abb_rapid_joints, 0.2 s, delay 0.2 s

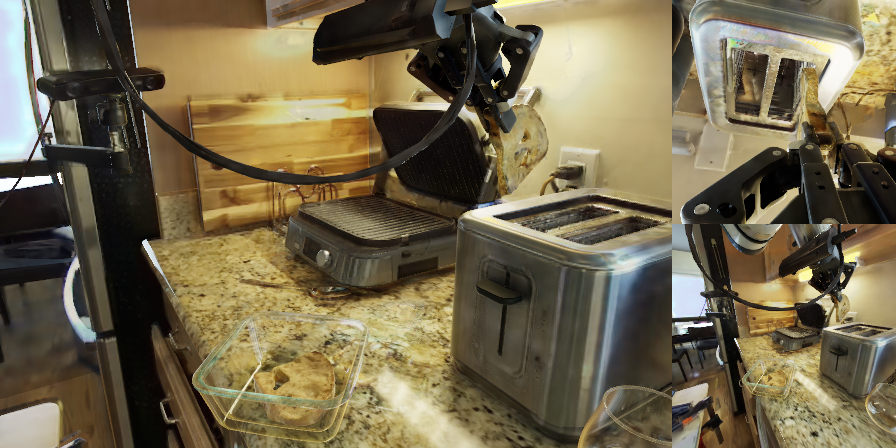R joints 15 -19 -18 -143 -3 165 -13, 580 -27 308, 63 3 -78, -15 98 -8, 12. Camera 217 -352 345, 46 84 -30, 87 -49 -2
MoveAbsJ [14.7,-19.2,-18.2,-143.4,-2.6,165.0,-13.1], vmax, fine, tool0;
g_MoveTo 12.0;

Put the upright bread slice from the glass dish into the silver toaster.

MoveAbsJ [13.1,-11.0,-16.6,-139.7,-0.2,172.2,-4.0], vmax, fine, tool0;
g_MoveTo 11.2;
